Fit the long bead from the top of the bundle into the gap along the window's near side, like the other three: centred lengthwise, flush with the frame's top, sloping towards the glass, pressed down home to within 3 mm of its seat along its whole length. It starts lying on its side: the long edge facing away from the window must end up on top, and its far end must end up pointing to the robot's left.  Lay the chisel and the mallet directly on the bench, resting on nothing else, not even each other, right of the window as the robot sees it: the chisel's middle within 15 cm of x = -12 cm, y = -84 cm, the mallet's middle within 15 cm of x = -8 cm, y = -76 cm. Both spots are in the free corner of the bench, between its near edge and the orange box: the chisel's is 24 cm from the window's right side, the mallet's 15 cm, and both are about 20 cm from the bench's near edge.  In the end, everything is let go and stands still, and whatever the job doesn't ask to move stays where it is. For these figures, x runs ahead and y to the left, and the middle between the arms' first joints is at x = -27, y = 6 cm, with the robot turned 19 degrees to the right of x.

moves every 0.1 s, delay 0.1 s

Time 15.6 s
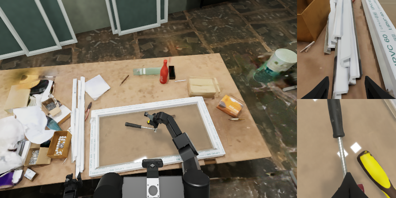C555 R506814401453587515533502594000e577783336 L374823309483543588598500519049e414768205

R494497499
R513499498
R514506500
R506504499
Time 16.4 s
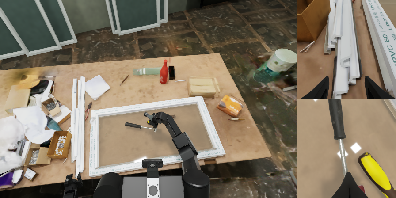C555 R503813401453587515533502595000e577783337 L374823309483543588598500519049e414768205

R502500500
hold
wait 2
R488502502501497500540
R476506503501493500540
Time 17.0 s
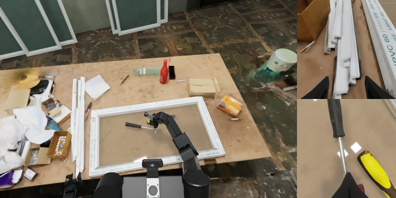C555 R504813401452587515533502594004e576783337 L374823309483543588598500519049e414768205

R464510504500490499540
R452509505500488500524
R457505504501490500511
R469506504500493498500
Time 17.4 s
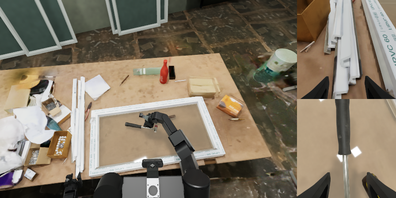C555 R492817402449585511521500598050e570780341 L374823309483543588598500519049e414768205

R485506502499496498500
R491502501
R494499500
R494498501
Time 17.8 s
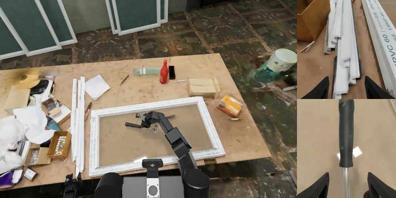C555 R488819402450586508517501598052e565777344 L374823309483543588598500519049e414768205

R494498500
R494498500
R494497500
R495497500
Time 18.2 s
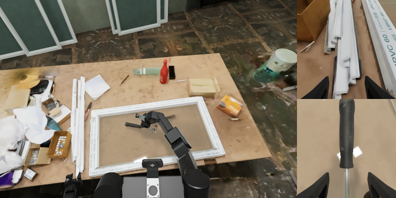C555 R487819402450586508517501599052e565776345 L374823309483543588598500519049e414768205

R498499501
hold
hold
hold
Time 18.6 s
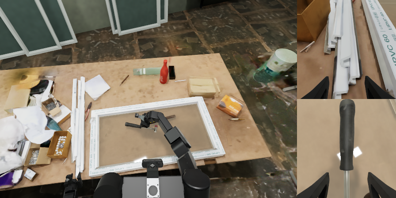C555 R486818403450586508516501599052e564776345 L374823309483543588598500519049e414768205

hold
R492506501500500500494
R486513502500500500494
R481521501
R482526501
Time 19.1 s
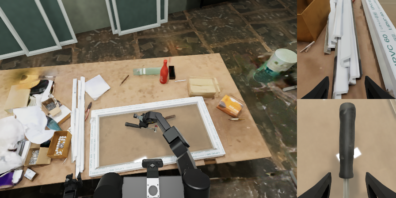C555 R482821403449586508515499599046e561775346 L374823309483543588598500519049e414768205

R489527501
R495524501
R499519501
R500515502
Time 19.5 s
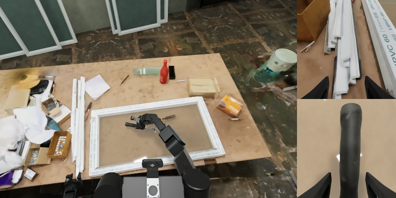C555 R477830403449586508515500599046e554772348 L374823309483543588598500519049e414768205

R500508501
R501503501
hold
hold
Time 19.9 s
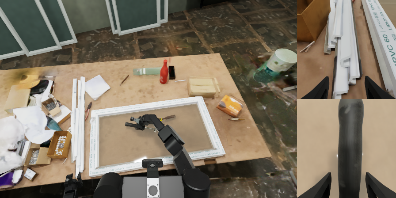C555 R476833403450586507515501599046e552771348 L374823309483543588598500519049e414768205

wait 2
R500500501500501500460
R500500500500500500460
R500500500500500500468
R500500500500500500472
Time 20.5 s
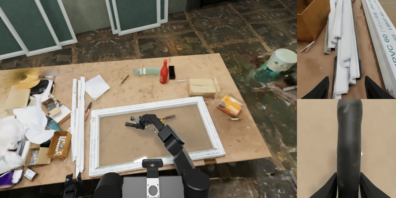C555 R476833404450586508516501599029e552771349 L374823309483543588598500519049e414768205

R500500500500500500471
R500500500500500500472
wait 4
R501487499
R502475498
R509455497502501502490
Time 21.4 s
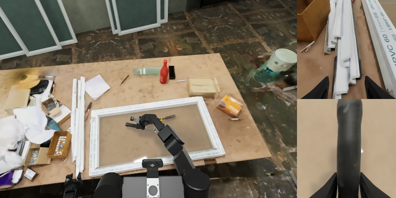C555 R477831403453588506516502599029e553772348 L374823309483543588598500519049e414768205

R520442498503503503490
R543453500505508504490
R558469498505511504490
R569484494504512503490
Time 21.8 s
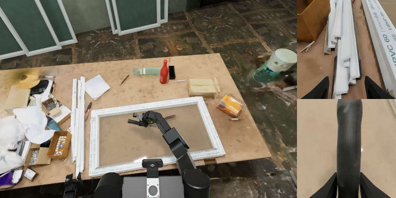C555 R487815401453588510523501597029e564778343 L374823309483543588598500519049e414768205

R571494491502513501490e559516469
R569490492503513501490e558507471
R570487494504512499490
R568485493504512501490
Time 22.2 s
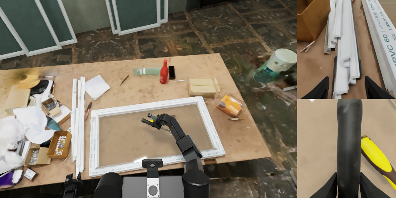C555 R514814399455588518541502591029e585784332 L374823309483543588598500519049e414768205

R568487492503512501490
R570490490502513500490e553490468
R572491492502513500490e553484469
R574491490503512497490
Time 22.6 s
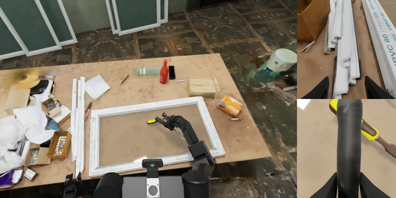C555 R540812397458587526557503582029e603784320 L374823309483543588598500519049e414768205

R570489491502513499490
R568491490502512500490
R571495491502513499490e538478467
R573497490501514499490e536476467
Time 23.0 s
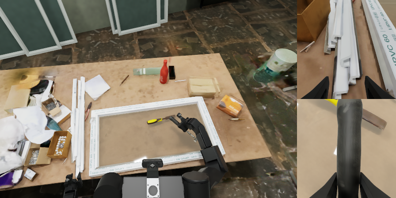C555 R567810395463586534570502571029e619778309 L374823309483543588598500519049e414768205

R575499489501513497490
R573500491501514499490
R576503490499514499490
R578503490499515499490
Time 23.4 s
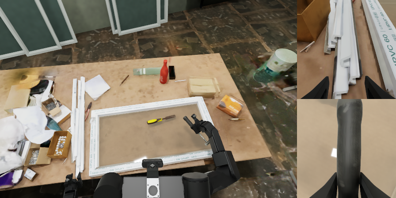C555 R592811392470586541582501558029e630771298 L374823309483543588598500519049e414768205

R579502491500515498490
R577501490500515498490
R578501489499515499490
R578501488499515499490
